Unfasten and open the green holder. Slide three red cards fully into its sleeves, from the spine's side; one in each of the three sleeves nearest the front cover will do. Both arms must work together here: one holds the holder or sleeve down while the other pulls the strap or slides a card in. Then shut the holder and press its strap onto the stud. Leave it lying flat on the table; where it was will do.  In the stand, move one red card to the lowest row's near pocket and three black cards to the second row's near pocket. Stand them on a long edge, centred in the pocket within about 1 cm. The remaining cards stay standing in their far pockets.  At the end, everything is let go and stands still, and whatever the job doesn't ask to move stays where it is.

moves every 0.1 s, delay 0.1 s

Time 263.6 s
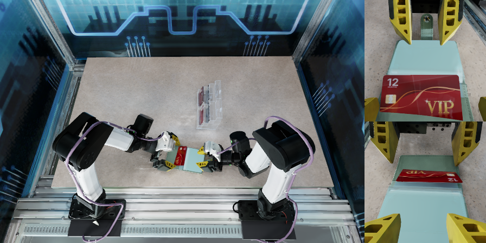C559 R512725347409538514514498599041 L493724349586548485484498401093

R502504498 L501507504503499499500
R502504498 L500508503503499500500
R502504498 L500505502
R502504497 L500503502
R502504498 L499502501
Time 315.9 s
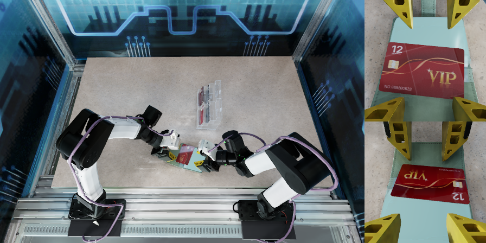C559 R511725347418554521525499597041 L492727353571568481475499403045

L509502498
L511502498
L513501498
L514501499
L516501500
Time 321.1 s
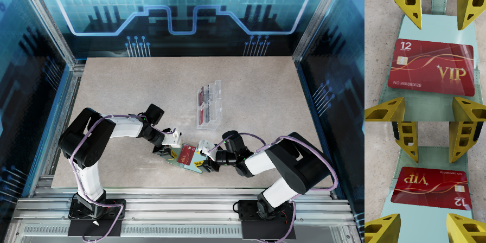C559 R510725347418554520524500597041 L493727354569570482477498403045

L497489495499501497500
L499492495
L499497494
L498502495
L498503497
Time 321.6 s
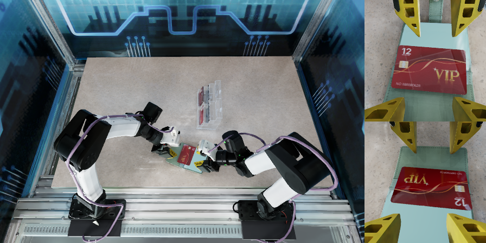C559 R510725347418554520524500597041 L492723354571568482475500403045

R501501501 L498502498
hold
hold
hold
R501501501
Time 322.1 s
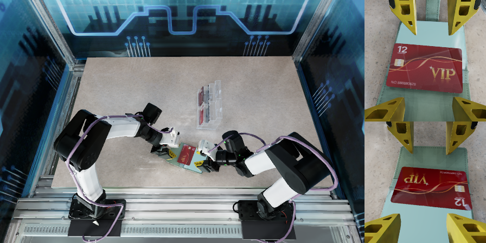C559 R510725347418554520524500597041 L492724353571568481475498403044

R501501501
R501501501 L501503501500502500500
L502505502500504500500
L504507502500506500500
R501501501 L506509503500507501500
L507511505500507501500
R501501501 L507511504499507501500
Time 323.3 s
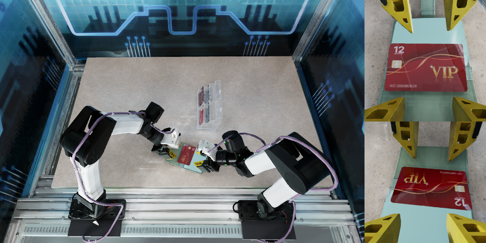C559 R510725347418554520524500597041 L493726354569568476468500405044

L513506499
L514506501
L514506502
L515506503
L515506503
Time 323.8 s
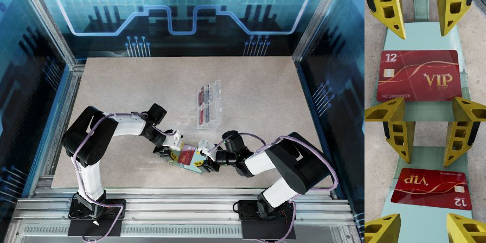C559 R510725347418554520524500597041 L495726351569568474465499406044

L513505504
R501501501 L512506505
L510506505
L509506506
L508506506
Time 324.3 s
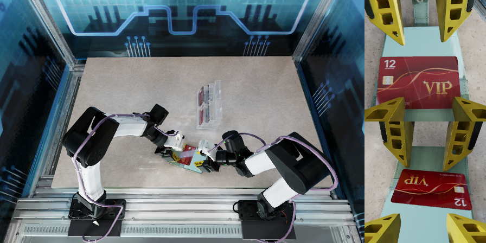C559 R510725347418554520524500597041 L496726351569568474465498406044

L508506506
L507506506
L505506504
L502506502
L500505501
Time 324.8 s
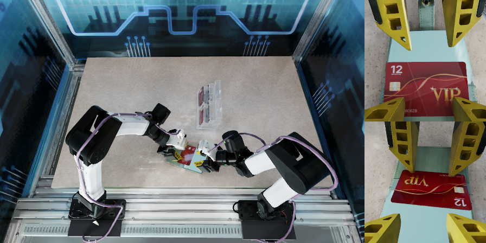C559 R510725347418554520524500597041 L498726352570567473466498406044

L499505501
L499505501
L498504501
L498500501
L498495501
L498491501
L497488501
L491489502
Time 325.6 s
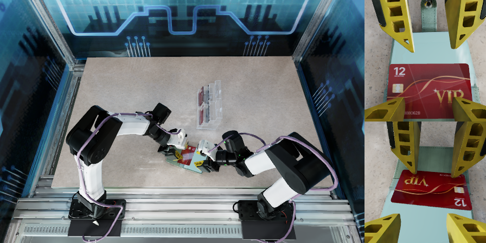C559 R510725347418554520524500597041 L499726353570567474466499406044

L486490502
L484491502
L484491504
L485490504
L485490503
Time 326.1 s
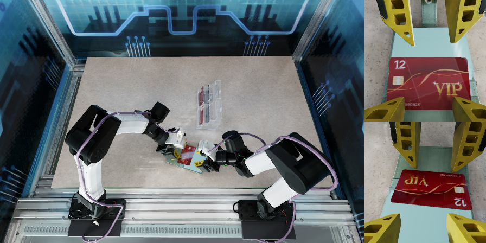C559 R510725347418554520524500597041 L497726353569567473466497406044

L485490503
L486490502
L489489501
L492489500
L494489499
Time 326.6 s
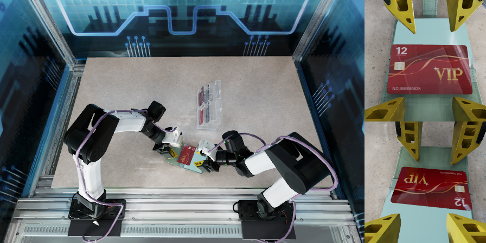C559 R510725347418554520524500597041 L494726354569568474467497406044

L494489500
L494489500
L494489500
L496489500
L498489500
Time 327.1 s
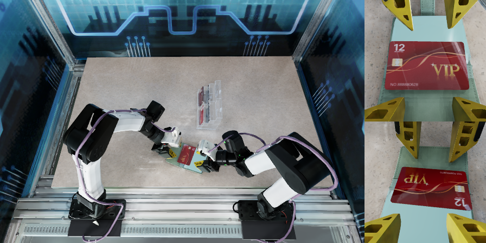C559 R510725347418554520524500597041 L492726354568568473466497406044

L500492500
L500496500
hold
hold
hold
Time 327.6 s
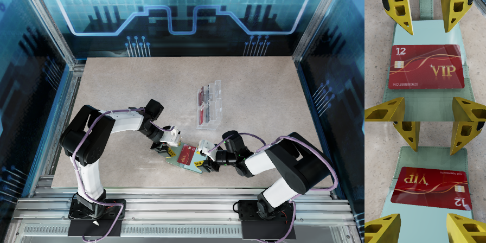C559 R510725347418554520524500597041 L492724354568568474465499406044

hold
L501502500
L501504500
R501501501 L501506500
L501507500
L501509500
L502511500
R501501501 L502513499
L501515499
L501515497
L500516496
L499516496497499501500
L499516495496499502500
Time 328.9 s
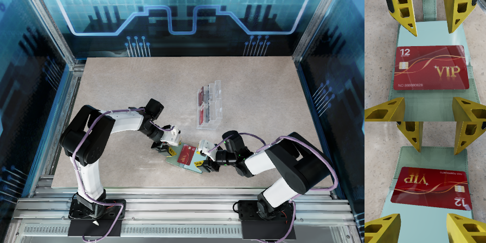C559 R510725347418554520524500597041 L493723355569568475465501406044

L499516494496499502500
L498516494496500502500
L498515494496500502500
L499510495497500501500
L500504496
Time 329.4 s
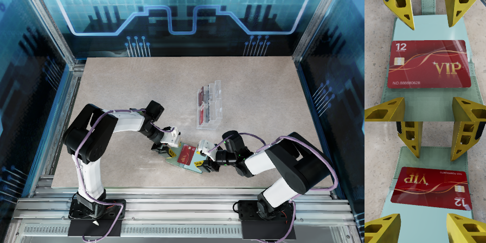C559 R510725347418554520524500597041 L492727355568568474466499406044

hold
hold
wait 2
L502499499
L504499498
L506500498
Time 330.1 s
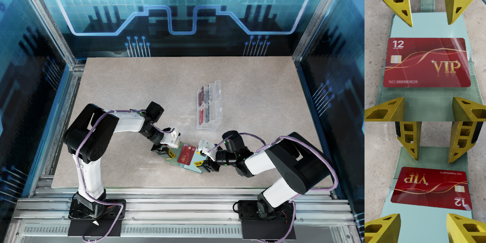C559 R510725347418554520524500597041 L492727354569568474466498406044

L508500497
L508500497
L508500497
L507501498
L507501497
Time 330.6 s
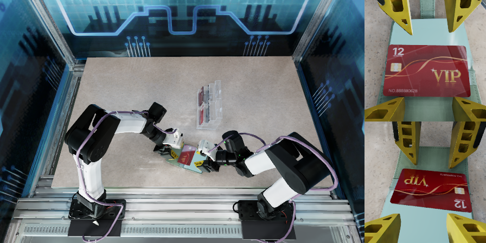C559 R510725347418554520524500597041 L495727353569567474466498406044

L505501498
L505501499
L504501499
L504501499
L504501499
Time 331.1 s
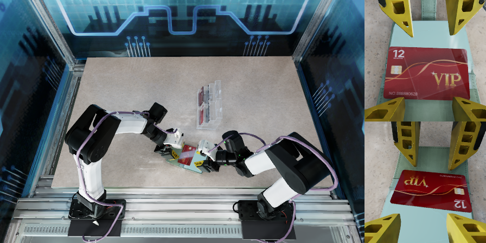C559 R510725347418554520524500597041 L495727353569567474467496406044

L504501499
L504501499
L504501499
L502501500
L501501500
L499501501
L498501501
R501497501 L496501502
R501492501 L495501502
R501489501 L495501502
R501486501 L495501502
R498486502 L496501501
R498485503501502503500 L496501501
R499484503502505504500 L496501500
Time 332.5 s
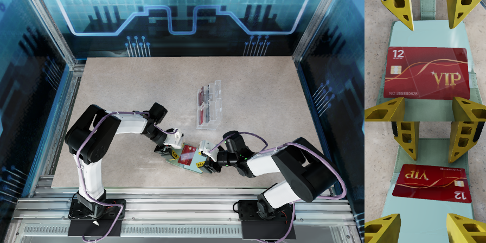C559 R512725346421558521526501597041 L495727353569567474466498406044

R501484503502507504500 L497501501
R502485502503508505500 L497501501
R499485503503506506500 L497501501
R496484504503504506500 L498501500
R493482506503502507500
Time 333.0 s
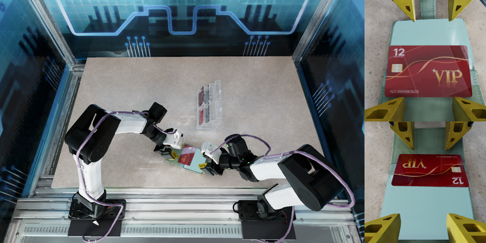C559 R516726345425560526533501594041 L495727354569567474465500406044

R493482506503501507500
R493482506504500507500
R492482506504500507500
R492483506504500506500
R492483506505499506500
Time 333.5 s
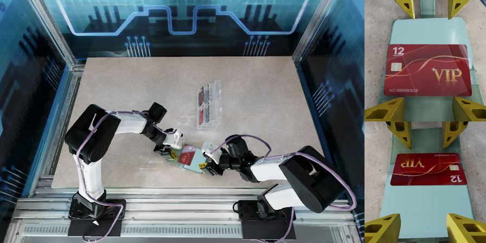C559 R516726345425560528536502593041 L495727354569568474465499406044

R492485506505498505500
R493488505504498504500
R494490504504498504500
R494490504504498504500
R494491504503498503500
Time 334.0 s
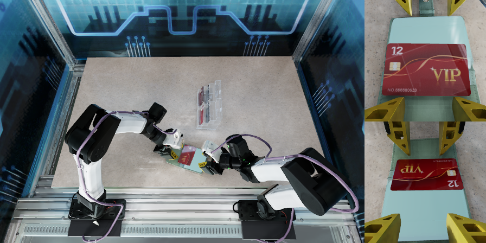C559 R515724346424558529536501593041 L494728353569568474465498406044

R496493503502499502500
R497495502
R497495503
R498496503
R498498502
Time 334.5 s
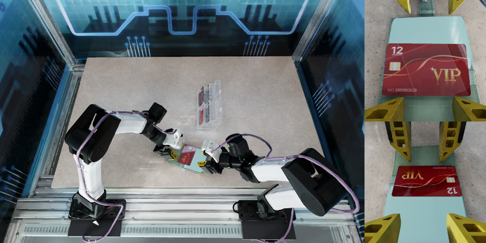C559 R514722346422556529535500594041 L494728353569568474465498406044

hold
hold
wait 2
R500504500
R499507500
R499509500
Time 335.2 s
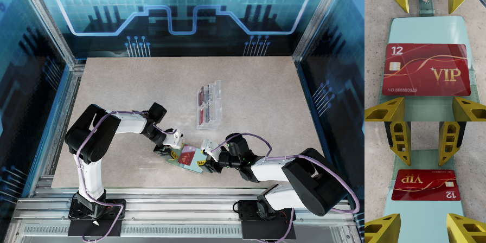C559 R514721347422555529535499594041 L494728353569568474465498406044

R501513499
R502513499
R503514498
R504515497
R504514496
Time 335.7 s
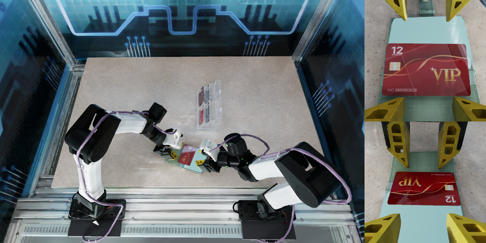C559 R512723348421554530534498594041 L494728353569568474465498406044

R505512495
R506512494497501498500
R506512493497501498500
R507513493496501497500
R507512493496501497500
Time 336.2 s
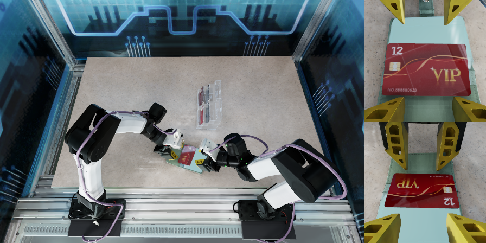C559 R512723348421553530534498594041 L494728353569568474465498406044

R505509495497501498500
R504507497
R503505499
R502504499
R502504499
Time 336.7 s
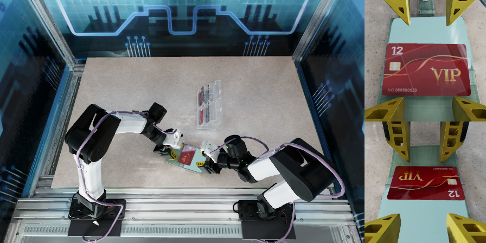C559 R513725347421554529535499594041 L494728353569568474465498406044

R503504499
R503504499
R502504499
R502503498
R502503498
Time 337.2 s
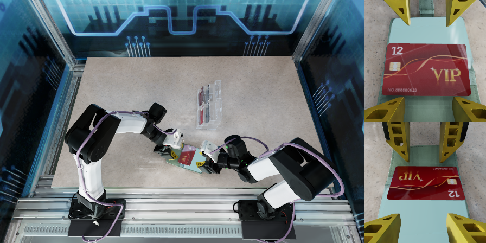C559 R513725347421554529535499594041 L494728353569568474465498406044

R502503498
R502503498
R502503498
R502503498
R501503498
R501503498
R502502498
R502502499
R502503498
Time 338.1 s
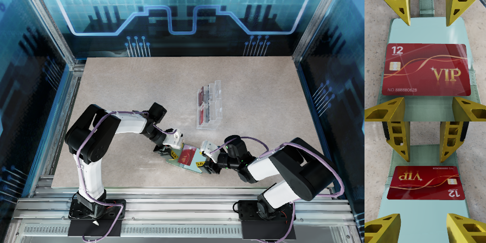C559 R513725347421554529535500594041 L494728353569568474465498406044

R501502498
R500501498
hold
hold
hold
